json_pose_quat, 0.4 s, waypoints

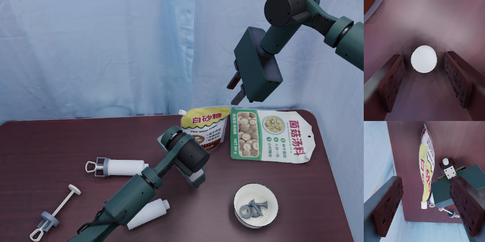R 576 -116 258, -2 34 -94, -100 -9 -1, 39. L 484 4 18, 15 -13 -98, -81 -58 -5, 33. Camera 88 32 918, 53 -2 -85, -4 -100 0
{"right": {"position": [0.576, -0.116, 0.258], "rotation": [0.117, -0.727, 0.665, 0.124], "gripper": 0.039}, "left": {"position": [0.484, 0.004, 0.018], "rotation": [0.022, 0.883, -0.458, 0.098], "gripper": 0.033}}

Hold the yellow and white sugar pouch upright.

{"right": {"position": [0.575, -0.116, 0.256], "rotation": [0.118, -0.728, 0.664, 0.127], "gripper": 0.040}, "left": {"position": [0.476, 0.013, 0.056], "rotation": [0.022, 0.883, -0.458, 0.099]}}
